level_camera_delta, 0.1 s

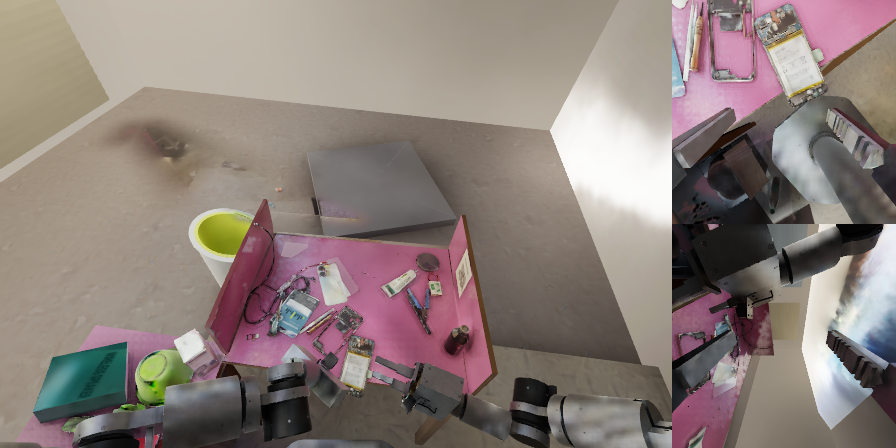R 85 699 239, -91 0 42, 0 -100 0, 78. L -26 850 273, 24 93 27, 75 0 -66, 78. Base. Camera 957, -1 73 68, 100 1 0

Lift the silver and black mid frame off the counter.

R500500500 L500500500 B510499502
